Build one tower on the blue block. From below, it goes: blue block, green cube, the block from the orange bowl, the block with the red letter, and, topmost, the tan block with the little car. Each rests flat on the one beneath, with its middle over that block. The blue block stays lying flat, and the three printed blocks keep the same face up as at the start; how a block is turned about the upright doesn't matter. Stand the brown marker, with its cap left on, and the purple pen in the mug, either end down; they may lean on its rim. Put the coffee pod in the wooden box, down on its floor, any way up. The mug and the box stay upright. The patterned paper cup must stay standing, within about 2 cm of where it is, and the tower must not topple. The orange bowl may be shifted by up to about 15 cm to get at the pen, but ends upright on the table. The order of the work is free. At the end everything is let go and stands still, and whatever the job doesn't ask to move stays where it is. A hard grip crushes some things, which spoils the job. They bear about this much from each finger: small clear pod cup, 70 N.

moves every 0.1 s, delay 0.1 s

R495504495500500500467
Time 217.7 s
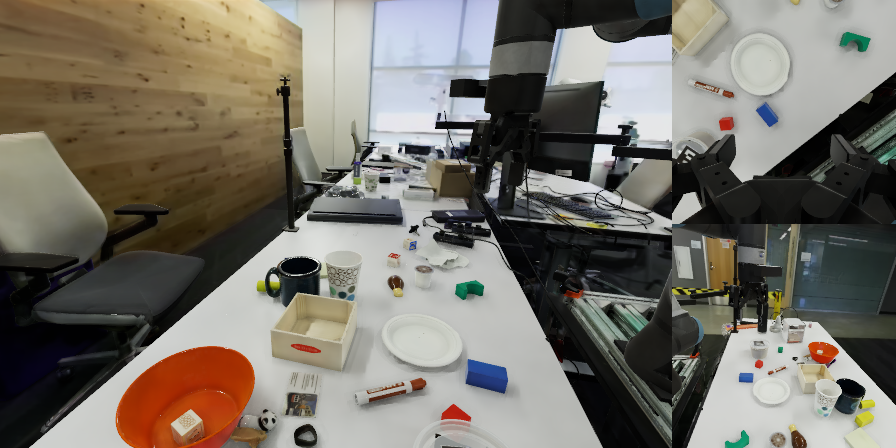C519 R564535373501600499584500555085

R490508489500500500467
R479519477500498500468
R472528468500497500483
R464537458499493499500
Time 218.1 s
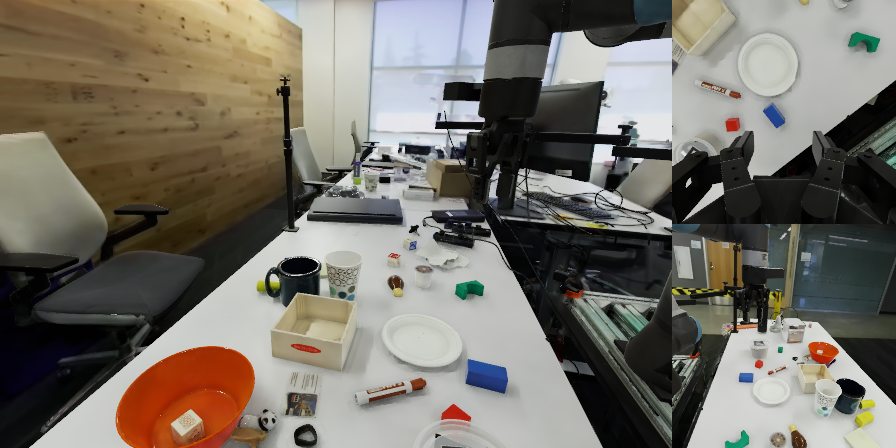C519 R557539367500600500583500556052

R461540454499490499500
R459543451499487499500
R460543451500486499500
R460544451500486499500
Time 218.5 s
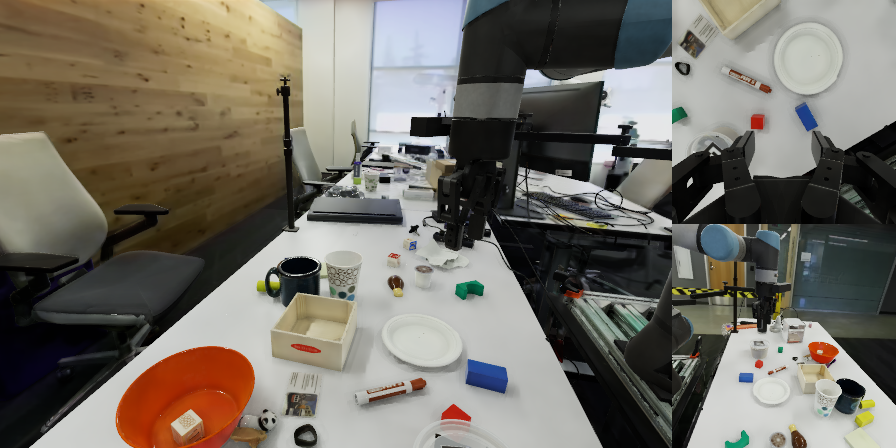C519 R544550353499600499575501566052

R460543451500486499500
R459542452500486499500
R458540452500486499500
R458540453500486500500
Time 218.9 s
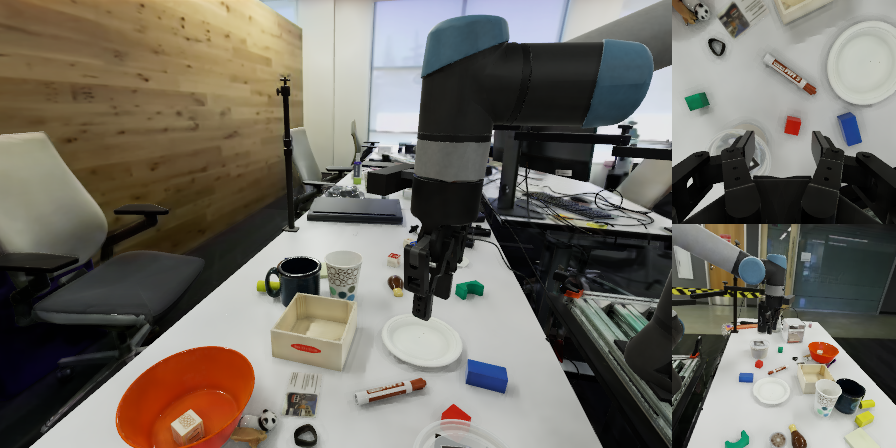C519 R528565335500600500563500578052

R457539453500486500500
R459538454500487500500
R459537454501488500500
R465532461501492500500
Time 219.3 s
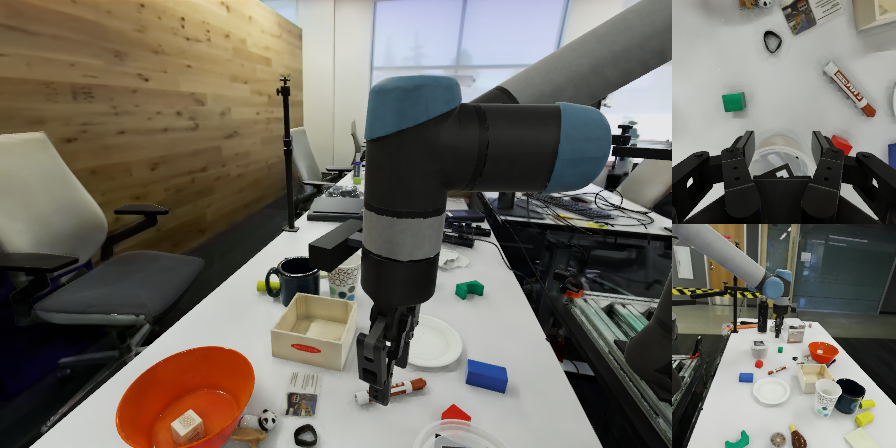C519 R513578319500600500549500587052

R470527467500495500500
R480519477
R486514483
R494508492
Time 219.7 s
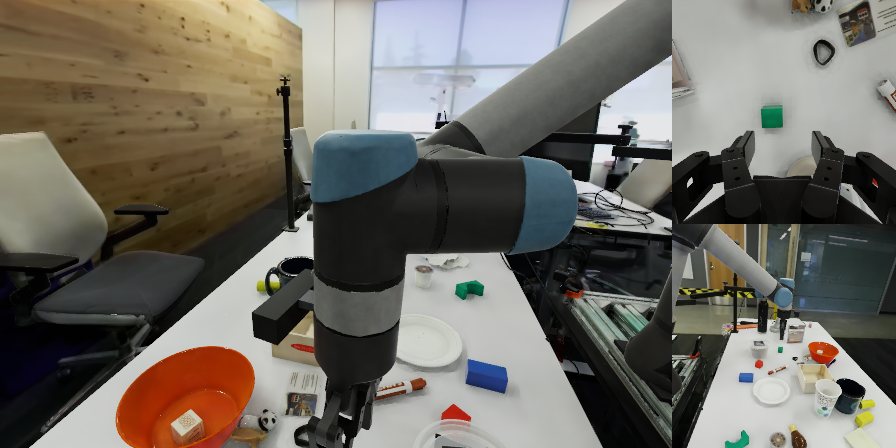C519 R503587308500600500544500590052

R498504496
R500502499
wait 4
R501508499500499499500
R501515497
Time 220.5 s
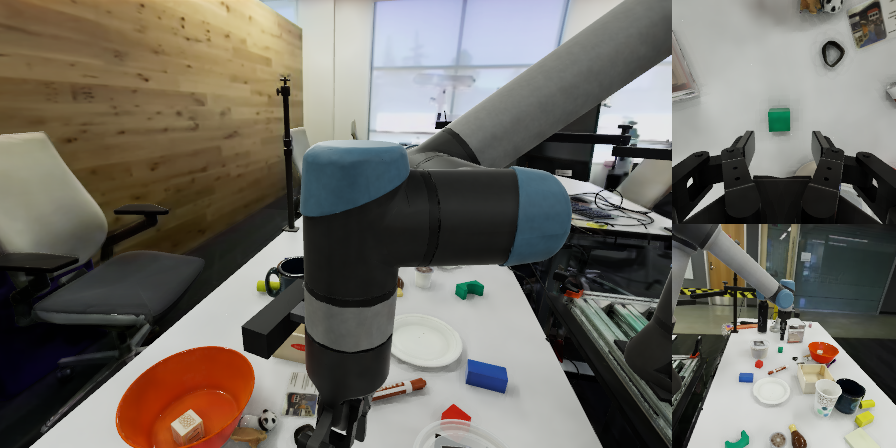C519 R502589306500600500543500590052

R502530496500498500500
R503540495
R504543497
R504537498
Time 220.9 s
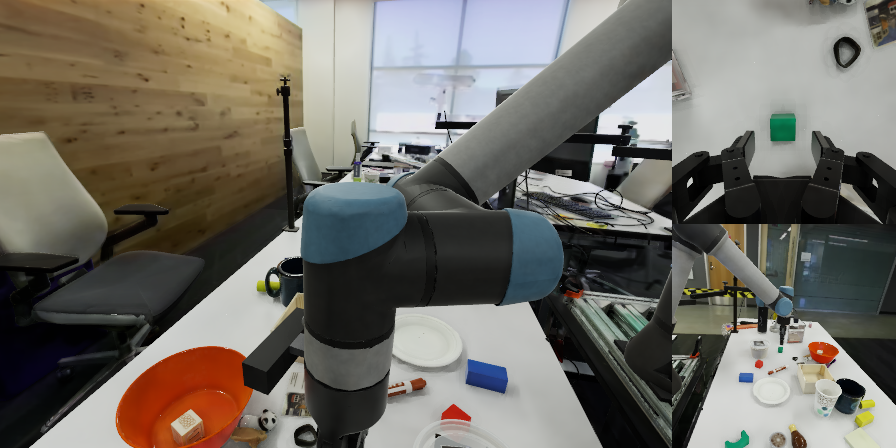C519 R501598305499600500542501591052

R504527500
R505521500
R505511500
R506506500
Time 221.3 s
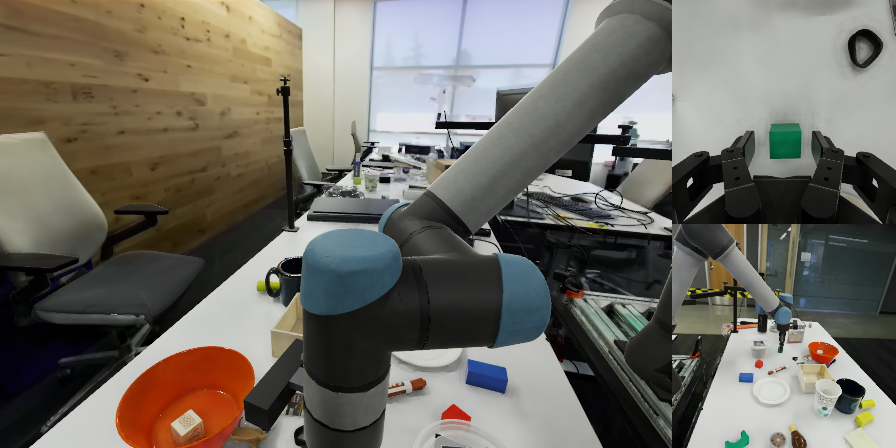C519 R501607304499600500542501591052

R505501501501499499460
R505500501501499499460
R505500501500499499460
R504499500500500499465
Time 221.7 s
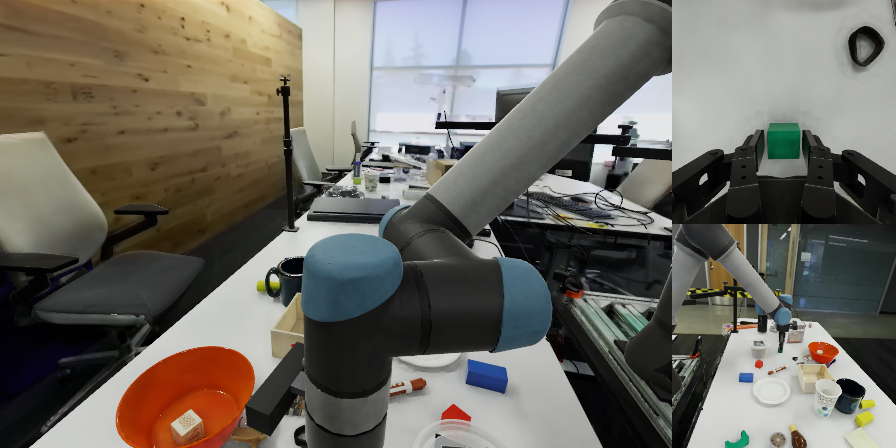C519 R501607304500600500541500591028

R503500500500500499472
R503500501500500499473
R502500501500500500473
hold
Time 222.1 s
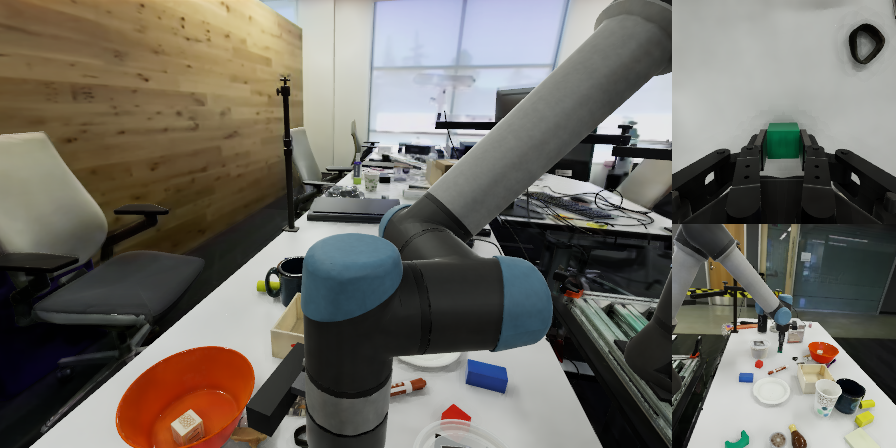C519 R502607304500600500541500591027

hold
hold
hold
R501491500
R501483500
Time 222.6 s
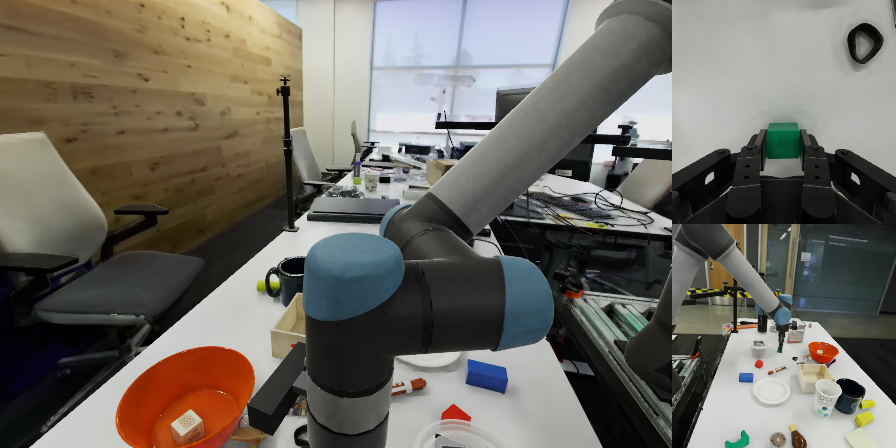C519 R502607304500600500541500591027

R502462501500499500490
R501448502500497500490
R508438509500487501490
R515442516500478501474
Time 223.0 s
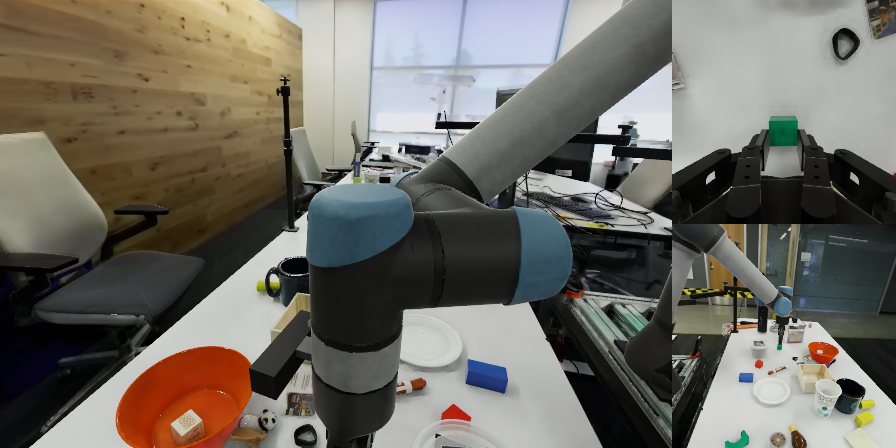C519 R504591305501600500537499593017

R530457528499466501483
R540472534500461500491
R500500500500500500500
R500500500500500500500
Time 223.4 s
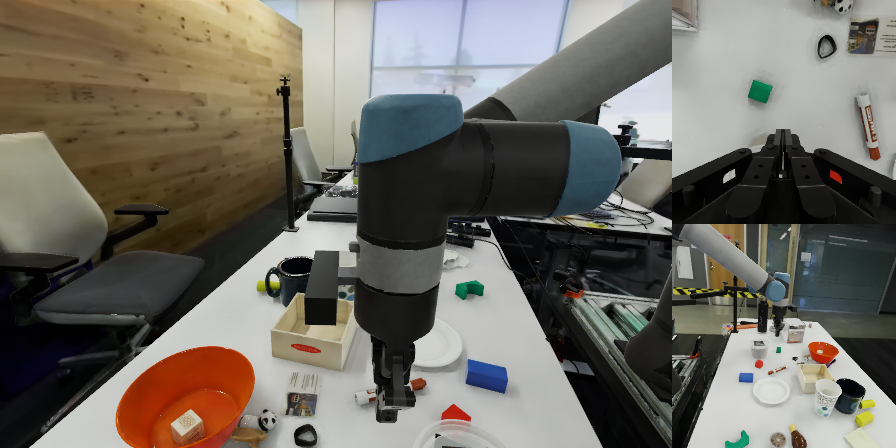C519 R514580314500600500502500600001

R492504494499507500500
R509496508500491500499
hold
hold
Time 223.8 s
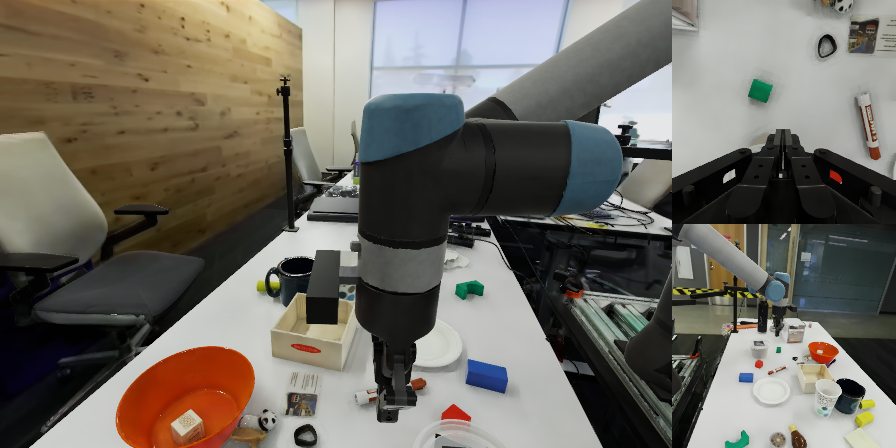C519 R513580313500600500504500600001

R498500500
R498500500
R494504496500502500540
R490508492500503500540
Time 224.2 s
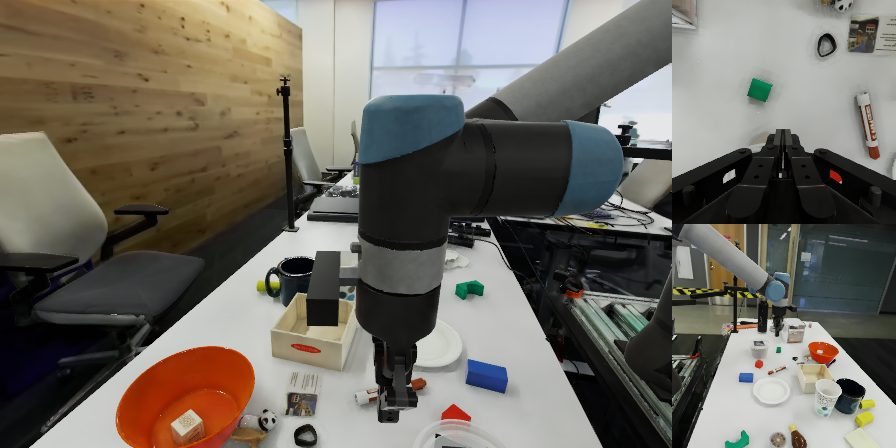C519 R513580313501600500505500600001

R485513487500513501540
R483515485500520501537
R483516485500525501525
R484515486500522500513
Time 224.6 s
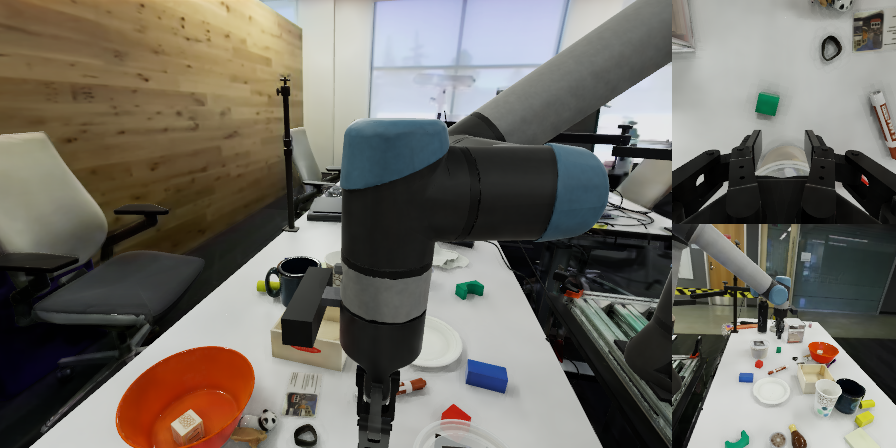C519 R508586308500600500525500597051

R487512488500516500500
R488509489500510500500
R493504493500504501500
R495501497
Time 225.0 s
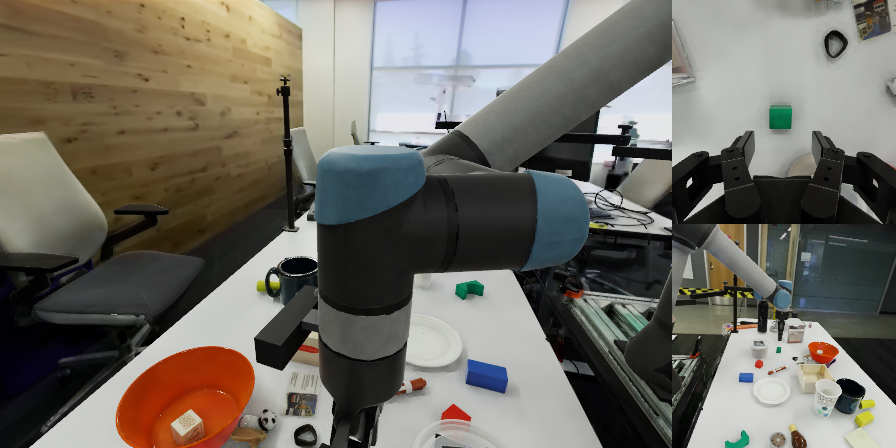C519 R504590304501600500540500592052

R498499499
hold
hold
R500508500
R500515500
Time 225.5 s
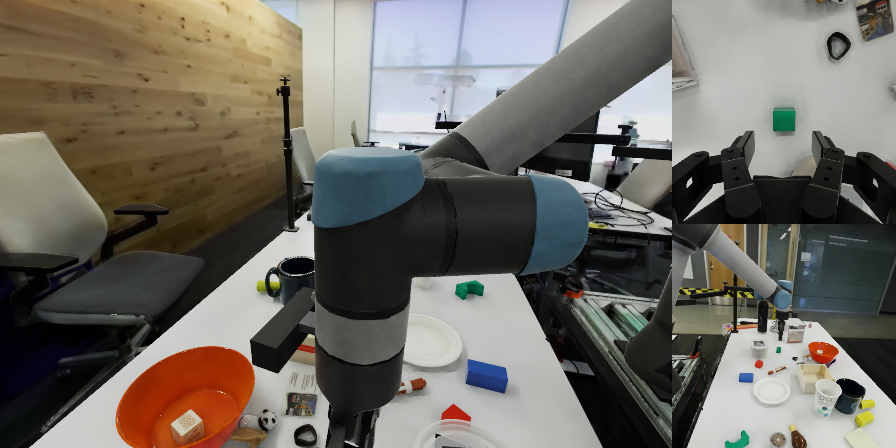C519 R504590304500600500540500592052

R502530500
R503540500
R504543501
R504538501
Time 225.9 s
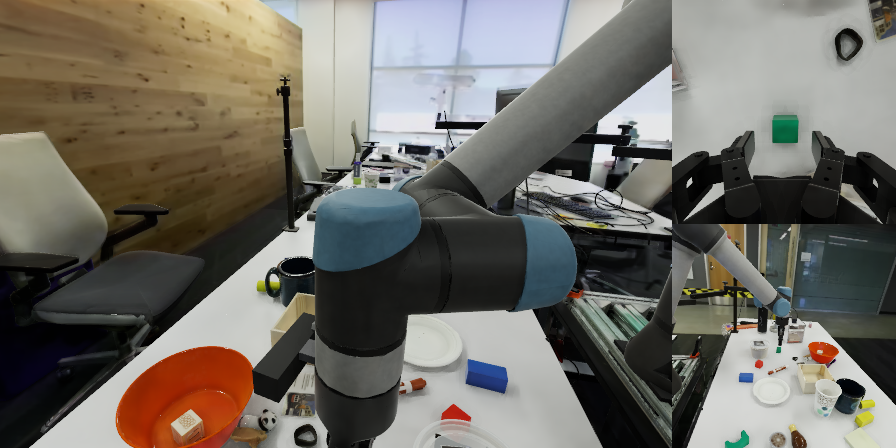C519 R503599304499600500540500592052

R504527501
R504521500
R504511500
R504506501
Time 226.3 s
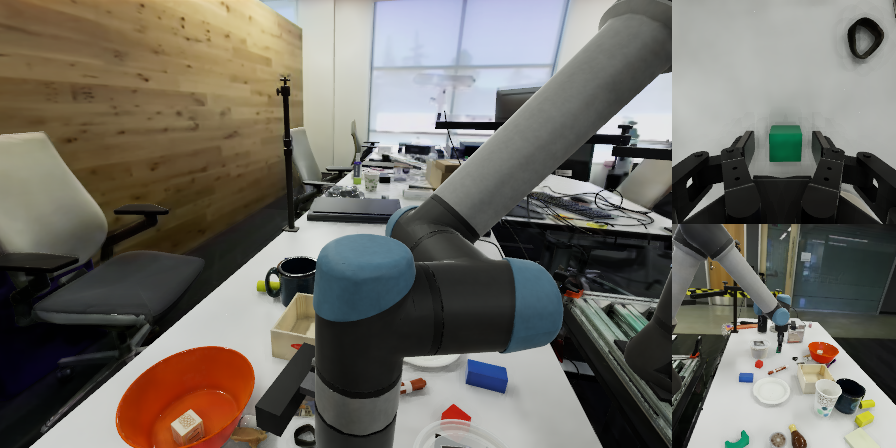C519 R503608304499600500540500592052

R505501501500500499460
R504500501500500499460
R504500501500500499460
R504500501500500499464
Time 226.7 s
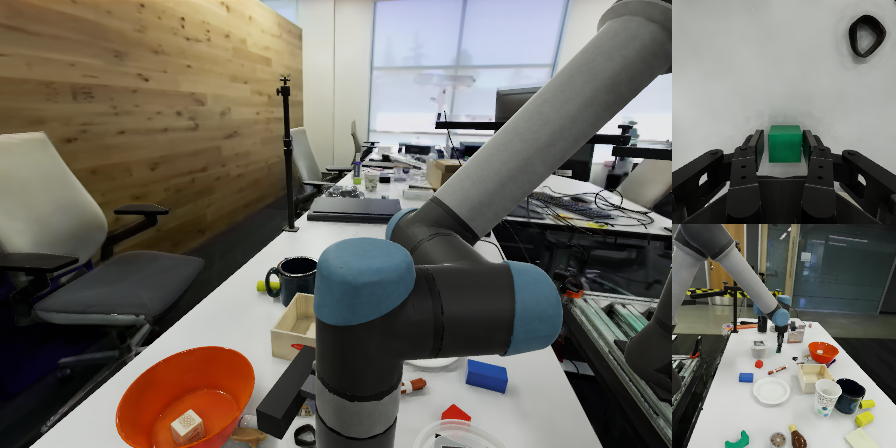C519 R504608304499600500540500592032

R503500501500500499473
R503500501500501499473
R502501501500501500473
R502500500
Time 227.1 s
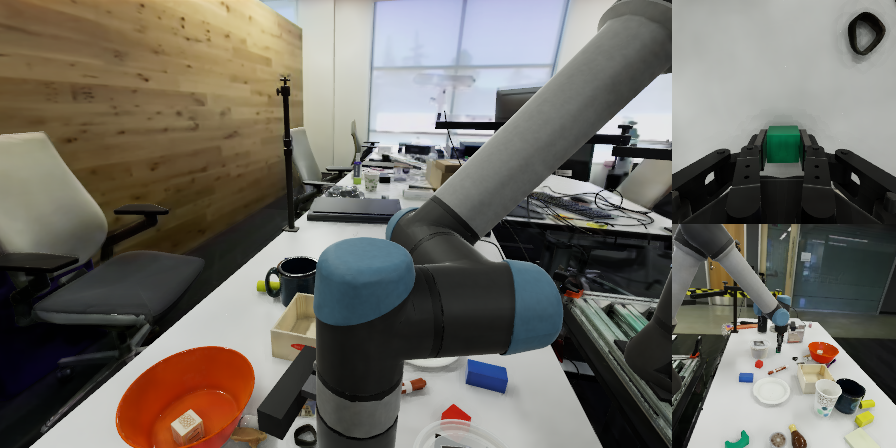C519 R504608304500600500540500591027

R501500500
hold
hold
hold
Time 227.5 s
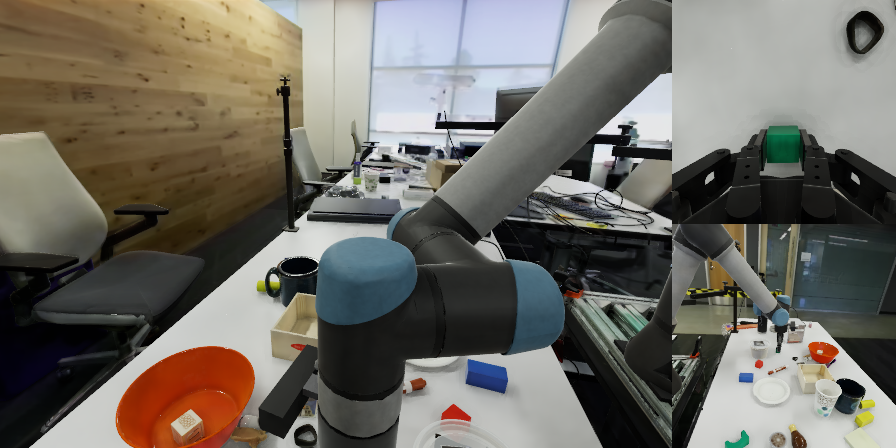C519 R504608304500600500541500591027

hold
R500492500
R500483500
R501463501500498500490
R501448502500496500490
R508440509500486500490
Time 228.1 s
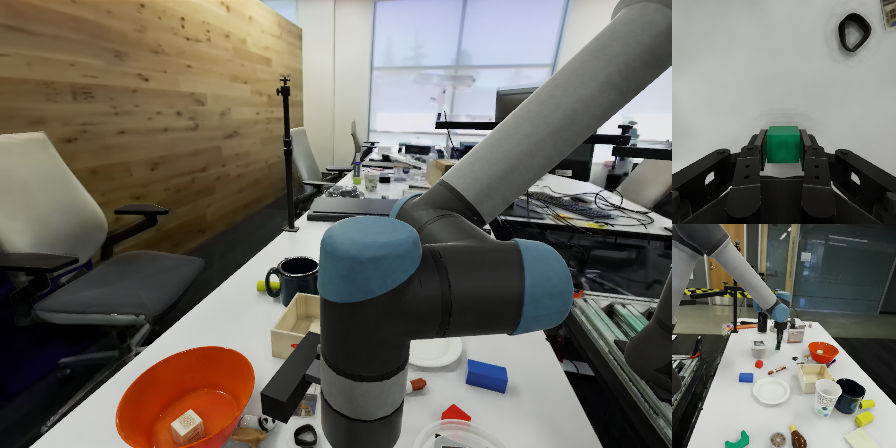C519 R506601305501600500540500592027

R515442516500478501490
R528458528500467501490
R538472534500462501490
R546489540500458500490
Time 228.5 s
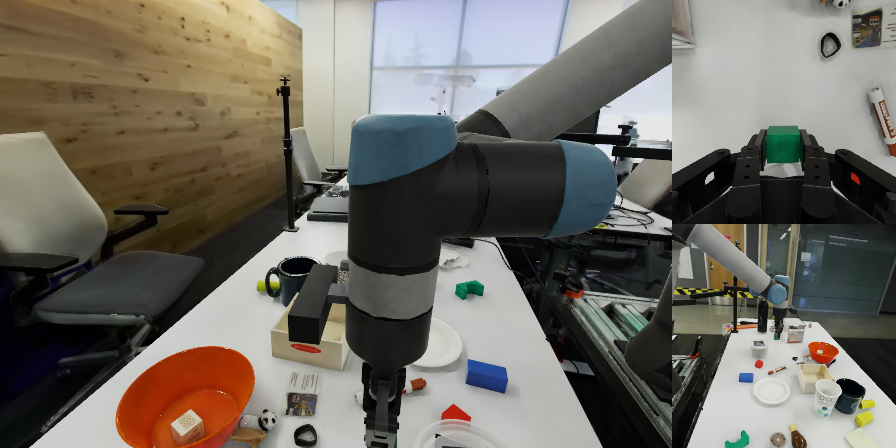C519 R513583311500600500511500599027

R548494541500457500490
R549499543500457500490
R549499543500457501490
R549500543500457501490
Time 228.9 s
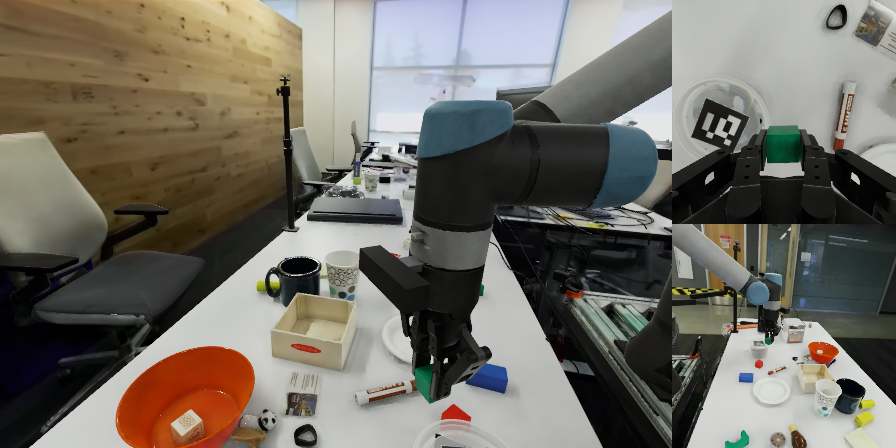C519 R532581328500600500452500588027

R549500542500457500490
R549500542500458500490
R550501542500459500490
R545503538500469500490
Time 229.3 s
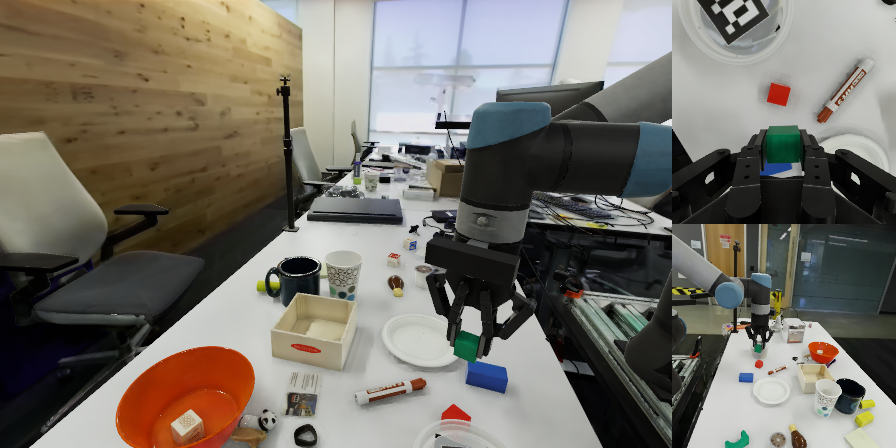C519 R550581344499600500414500552027

R540505533500479500490
R528507523500491500490
R520508516500496500490
R509505507
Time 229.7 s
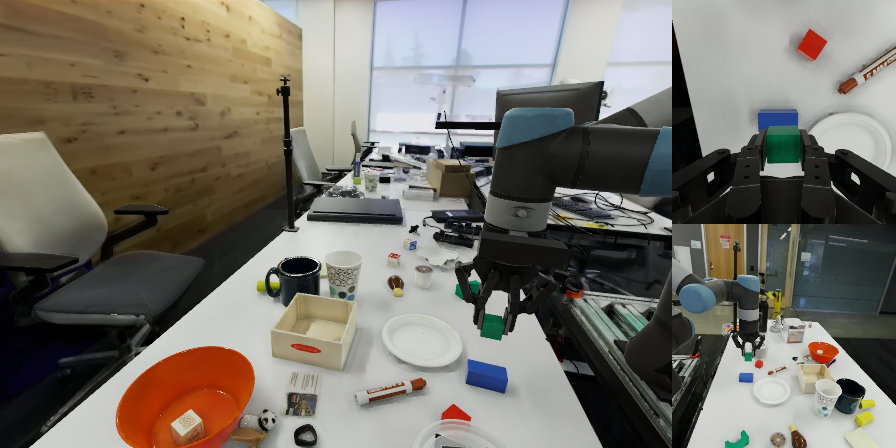C519 R561582353499600500406499535027

R504502503
hold
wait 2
R501509500
R501518499
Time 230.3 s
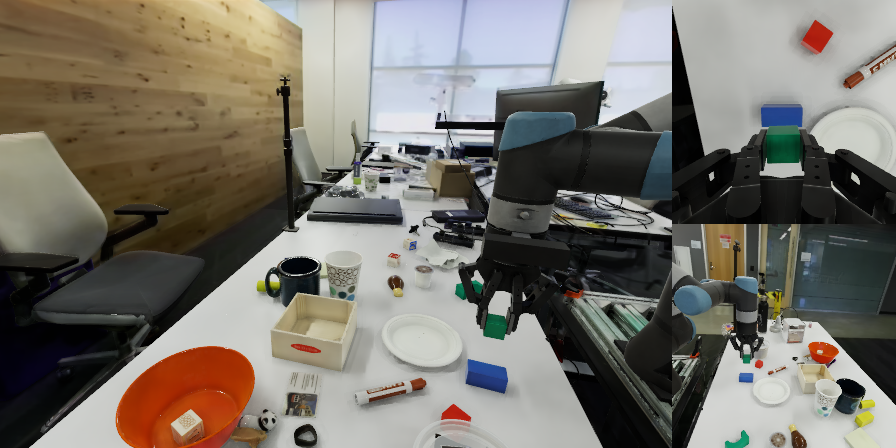C519 R562583354499600500406500535027

R501532499
R501539498
R501536499
R501527499
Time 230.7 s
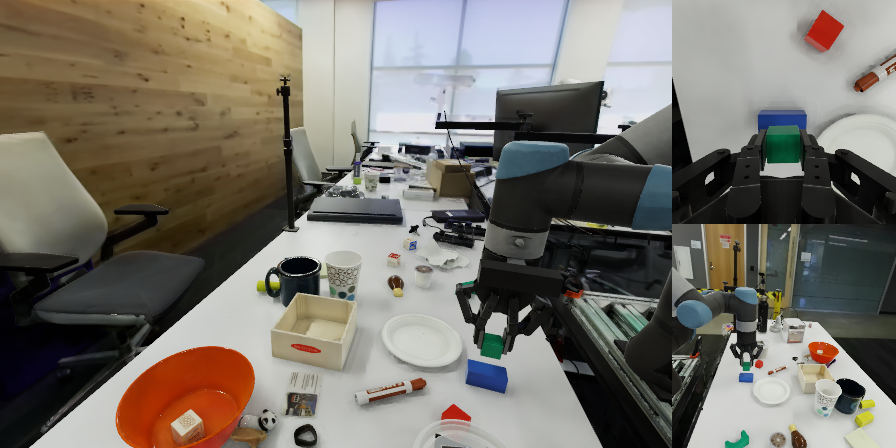C519 R562594354499600500406499535027

R500515500
R500511499
R500504499500500499523
R501502499500500499523
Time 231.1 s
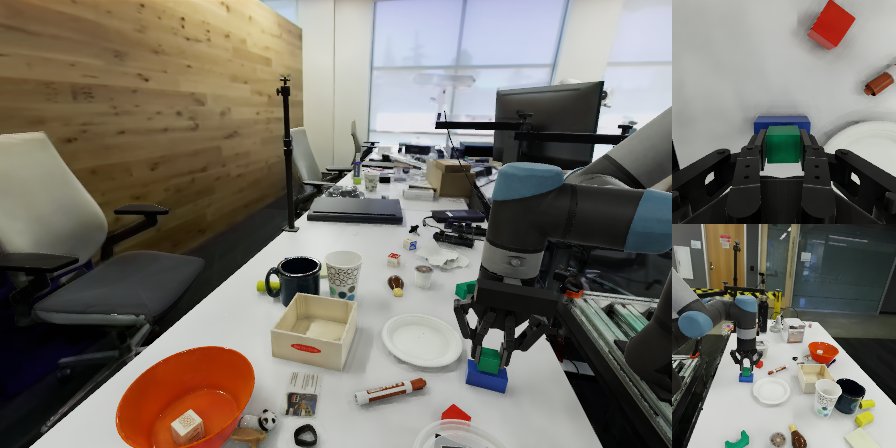C519 R562600353500600500406500535027

R501500500500500500523
R499499501500500500515
hold
hold
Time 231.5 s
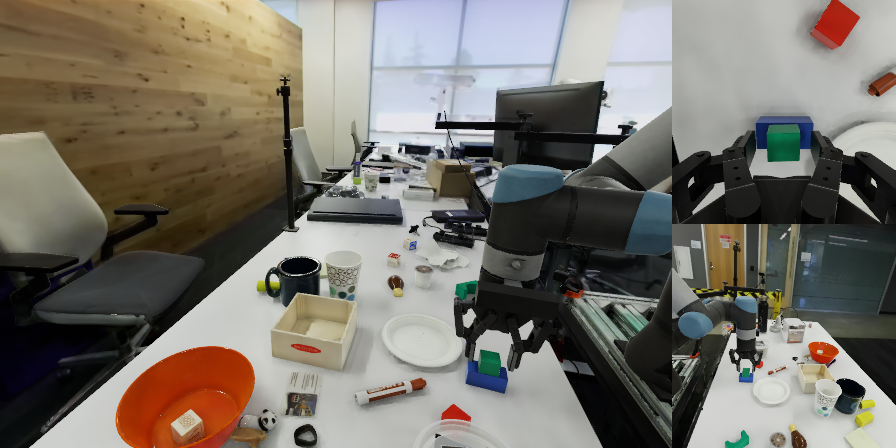C519 R563600353500600500406501535050

R498499500
R498499500
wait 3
R499491501
R499482500
R499472500
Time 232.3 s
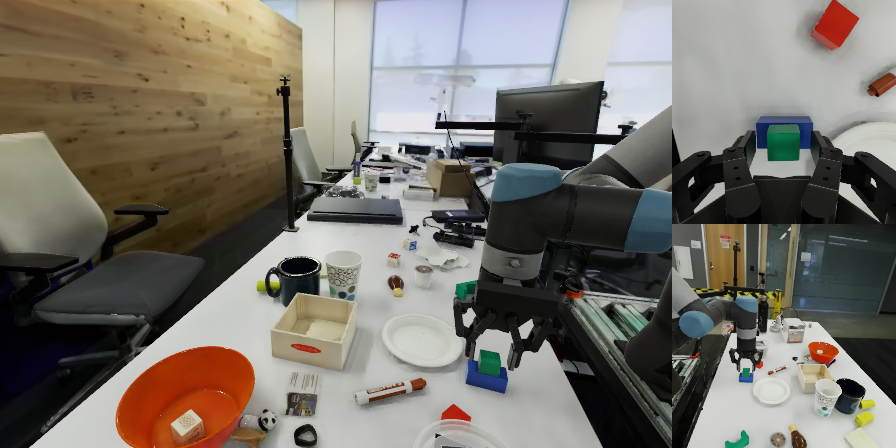C519 R563599353501600500406501535050

R499470500
R487475498
R475482496
R452489491500502501500
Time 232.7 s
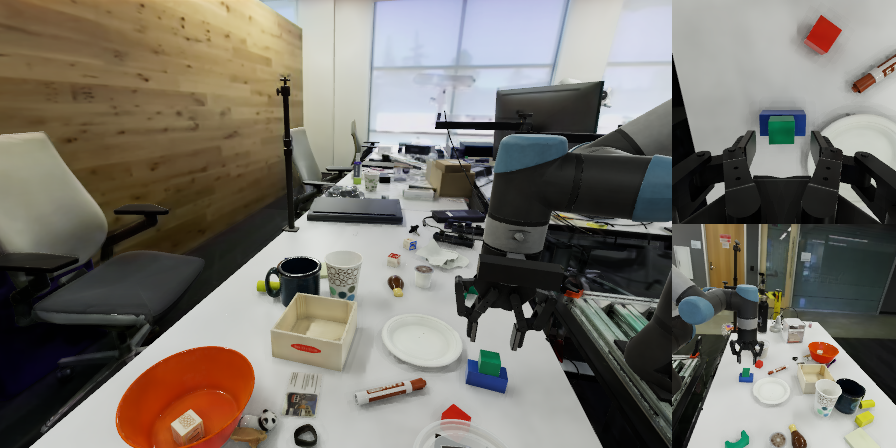C519 R560590353501600500406501535050

R439491489500503501500
R427494486500505500500
R425495485500506500500
R423497484500507500500
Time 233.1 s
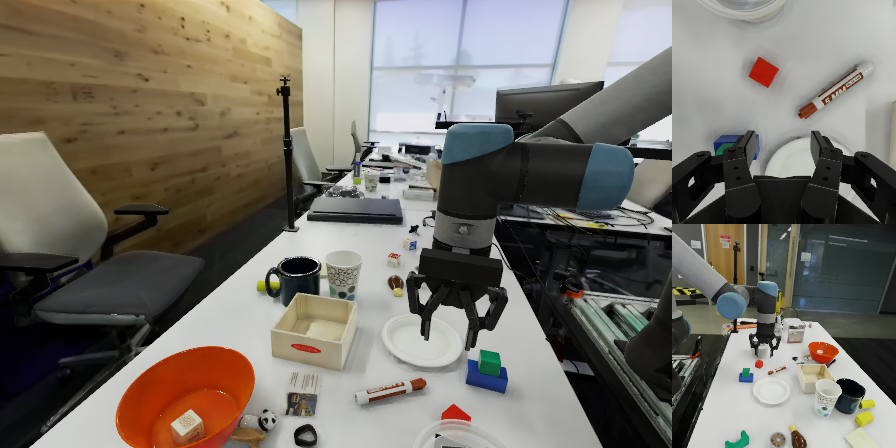C519 R535586348500600500408500540050

R423498484500507500500
R423499485500506500500
R424500485500506500500
R424501485500506500500
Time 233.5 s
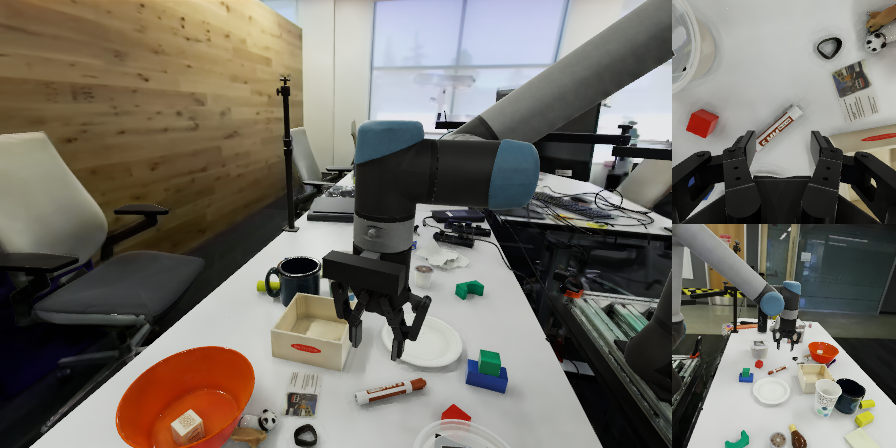C519 R507586342500600500412500547050

R424501484500507500500
R423501484500507500500
R424502484500507499500
R425503485500506499500
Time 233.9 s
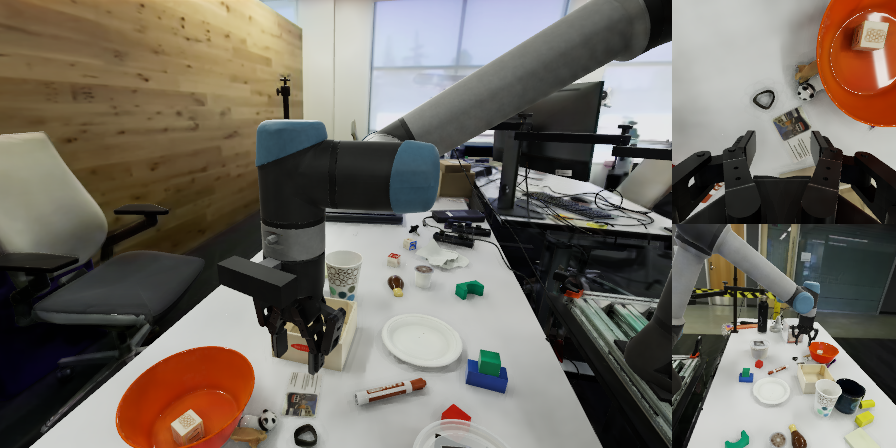C519 R483586337500600500416500554050

R426505485500506500500
R436506487500504500500
R445506489
R463506492
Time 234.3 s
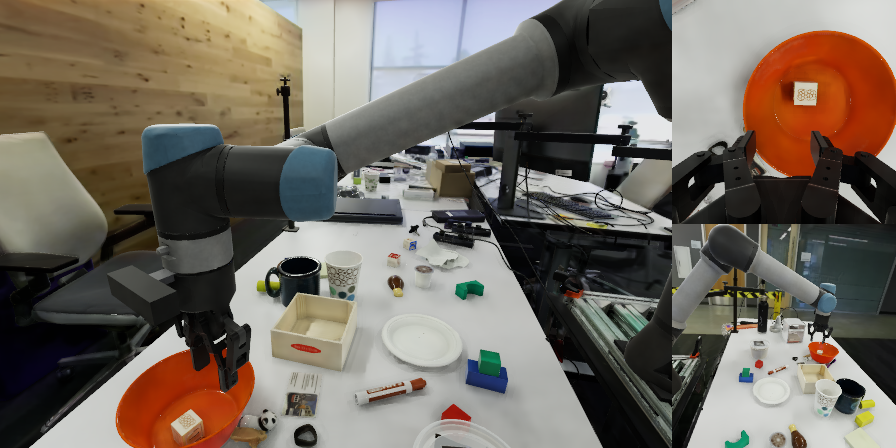C519 R458587332500600500419500559050

R473507494
R488505497
R495503498
hold
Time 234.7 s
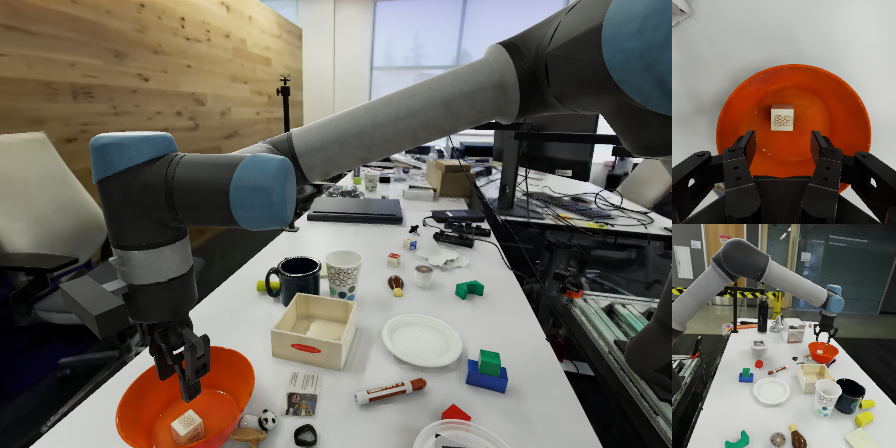C519 R449589331500600500419500559050

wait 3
R500508501500501500500
R499516501
R498531502
R499542503500501499500
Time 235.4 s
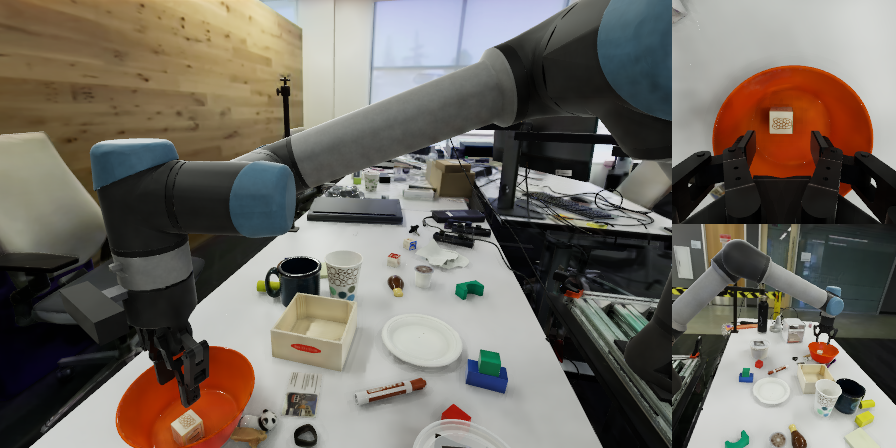C519 R448592331499600500420500560050

R500545503
R502540503
R503528502
R504522502
